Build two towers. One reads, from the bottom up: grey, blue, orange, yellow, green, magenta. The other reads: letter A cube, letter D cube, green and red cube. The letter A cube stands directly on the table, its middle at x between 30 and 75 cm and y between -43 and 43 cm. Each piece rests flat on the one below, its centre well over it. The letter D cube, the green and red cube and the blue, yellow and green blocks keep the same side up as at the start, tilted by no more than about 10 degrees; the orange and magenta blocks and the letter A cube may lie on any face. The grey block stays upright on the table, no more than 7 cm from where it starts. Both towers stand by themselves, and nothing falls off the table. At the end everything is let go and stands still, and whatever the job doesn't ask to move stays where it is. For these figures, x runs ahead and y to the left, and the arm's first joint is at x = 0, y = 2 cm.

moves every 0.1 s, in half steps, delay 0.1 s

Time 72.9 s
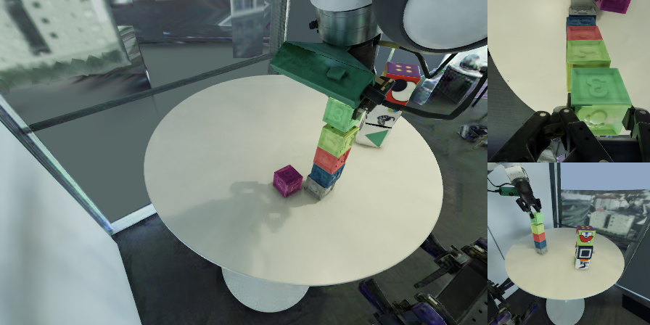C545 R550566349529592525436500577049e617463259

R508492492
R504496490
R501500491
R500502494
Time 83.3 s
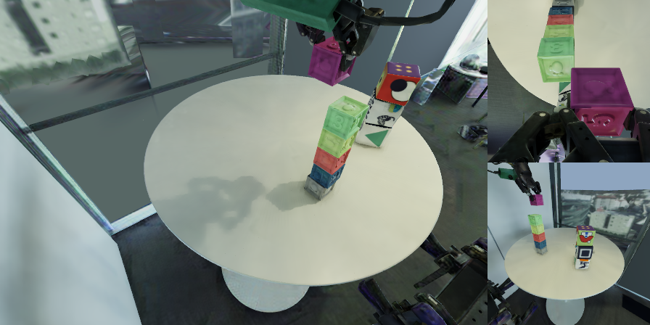C545 R542545353533590528437499578050e613465261

R559546465494492500490
R536530472494494500490
R523516477496494500490
R519504483496496500490
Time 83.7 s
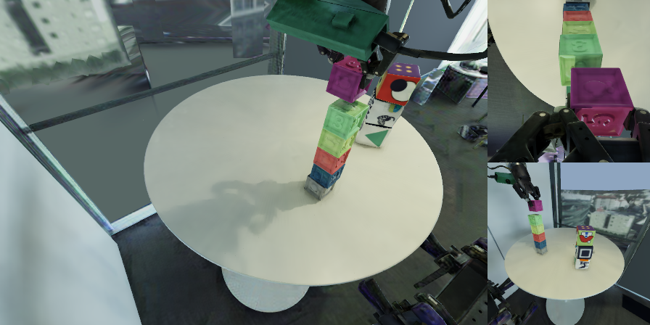C545 R549551350532591527436499577050e619463257

R518498486
R516496487
R516496487
R514498488
R511498489
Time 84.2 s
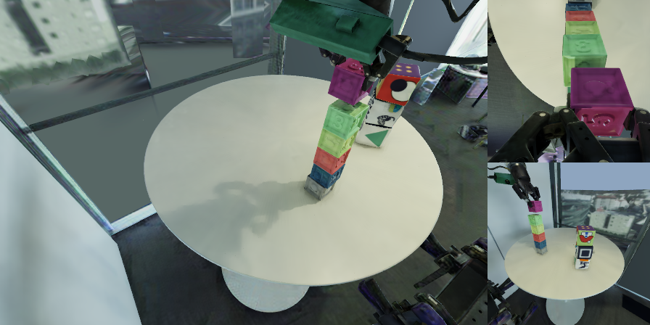C545 R550551349532591527435500576050e620463256

R505500491
R499502492
R496502495
R497502499
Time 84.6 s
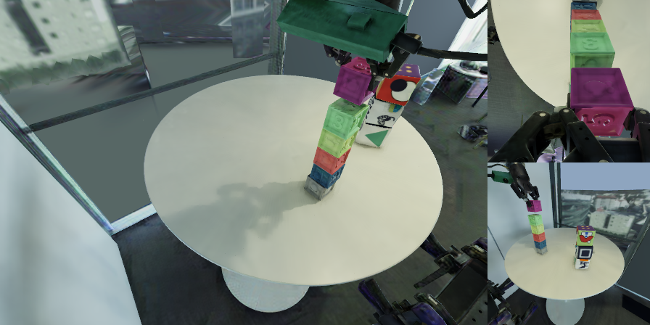C545 R552551348532591527435501576050e621462255

R498502501
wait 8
R498510501
R498520501
R498526501
R498528501501498502490
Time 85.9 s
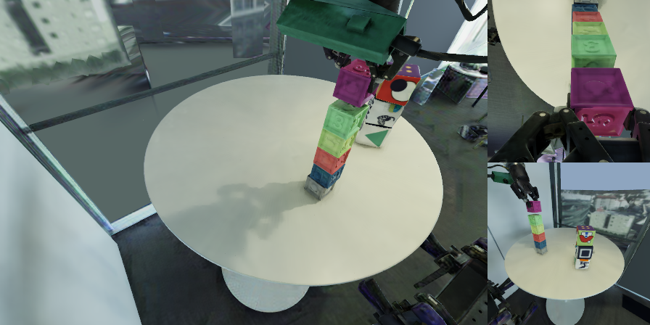C545 R552552348532591526435501576050e621462255

R498520501
R499512503
R499504503
hold
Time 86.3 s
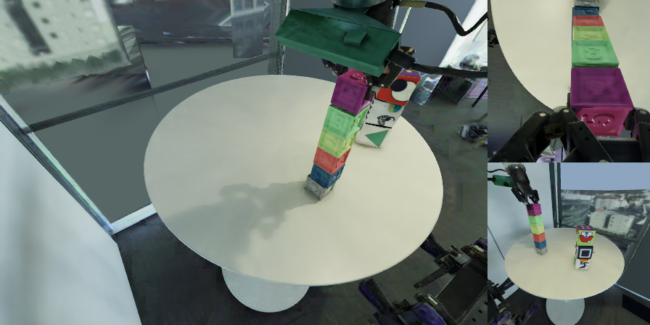C545 R551555347531592526434501575050e620462256

hold
hold
R501504502502502499538
R503508501502502499538
R503508501502502499538
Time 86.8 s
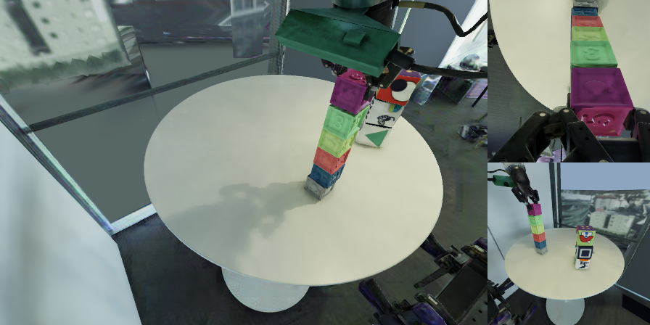C545 R551555348531592526434501575054e620462256

R501506502502502499531
R503488501502502499522
R504470498502502499513
R504440498502502499505
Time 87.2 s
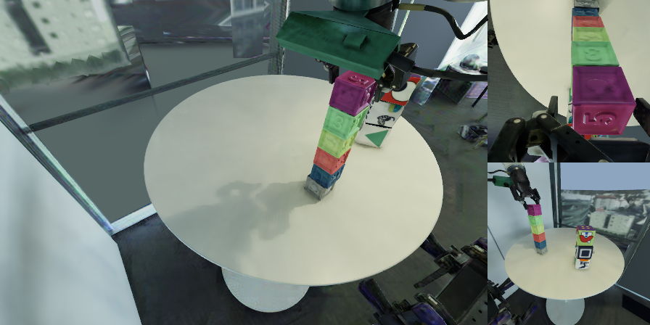C545 R551555347531592526434501575086e621462256

R506410498
R518390480
R528384464
R552412433
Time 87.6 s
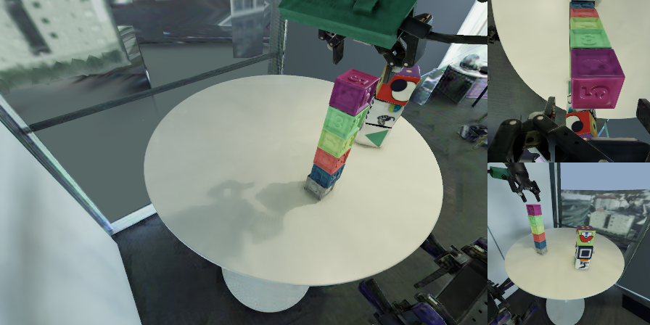C545 R552545348531591527434500575088e623462253

R570444408
R580476400
R583500398
R570508414
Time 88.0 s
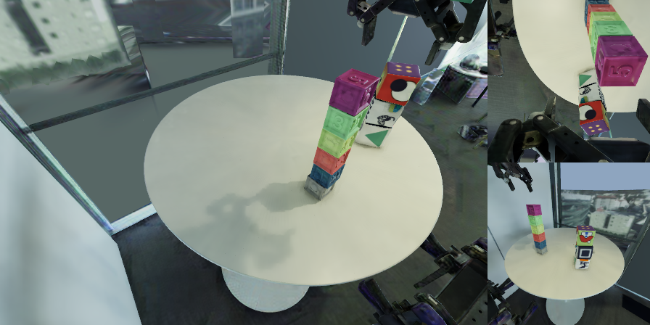C545 R559537338531591527435500576088e631461245

R558510430
R539506453
R524502468
R511500480
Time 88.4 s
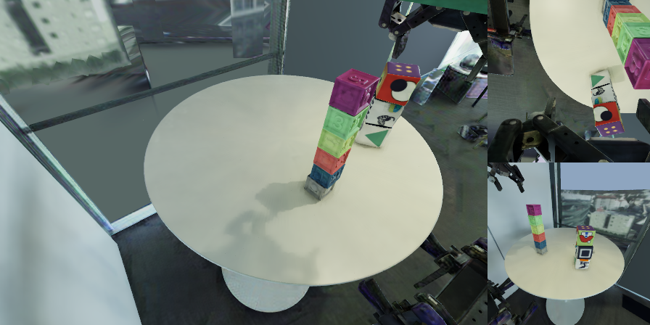C545 R566538330531591527434500575088e639461238

R506500484
R504500488
R504500488
R504498488
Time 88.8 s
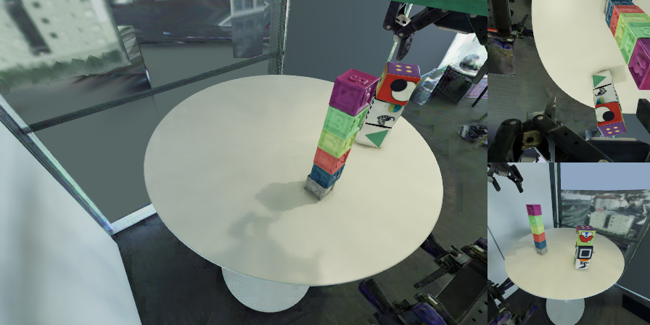C545 R567538329531591527434500575088e640462237

R505498491
R504496494
R504498498
hold
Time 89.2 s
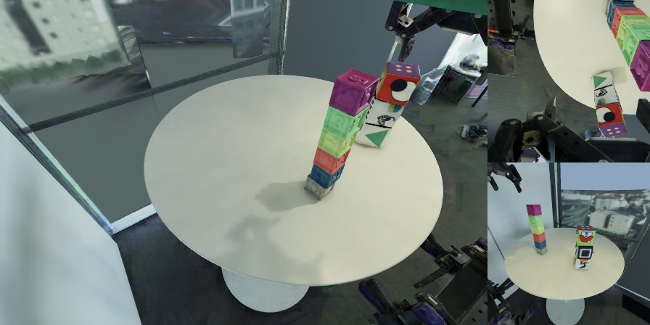C545 R567538328531591527434501575088e641462237

hold
hold
hold
hold
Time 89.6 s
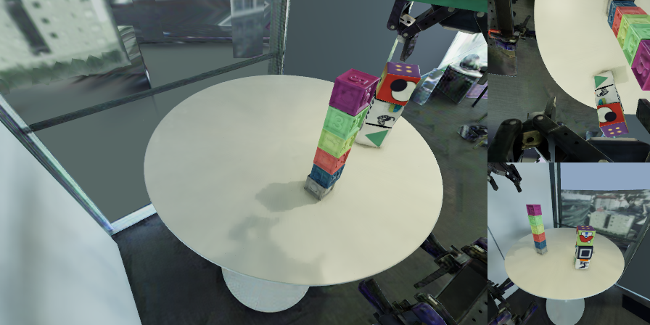C545 R567538328531591526434501575088e641462237

hold
hold
hold
hold
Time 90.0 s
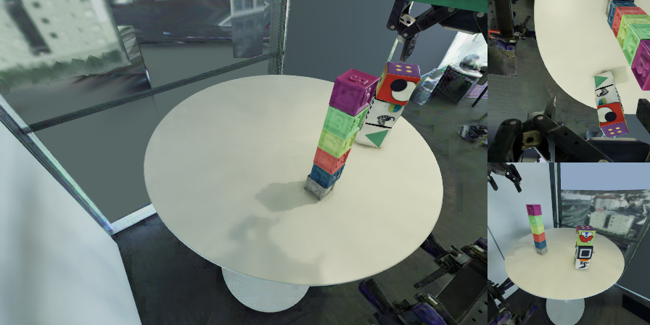C545 R567538328531591526434501575088e641462237

hold
hold
hold
hold
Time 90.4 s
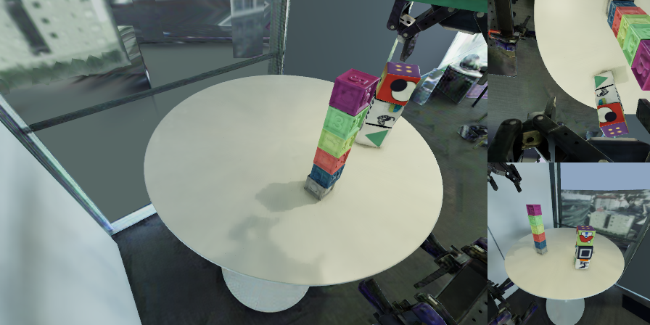C545 R567538328531591526434501575088e641462237

hold
hold
hold
hold
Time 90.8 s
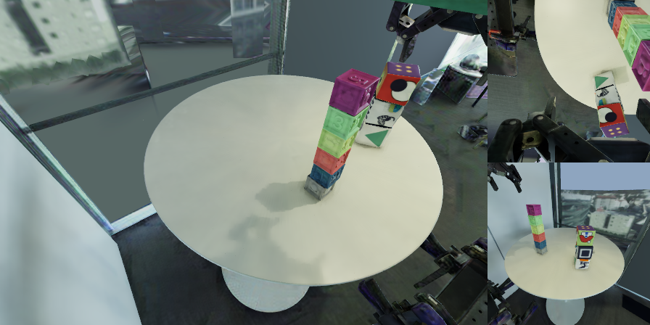C545 R567538328531591526434501575088e641462237

done
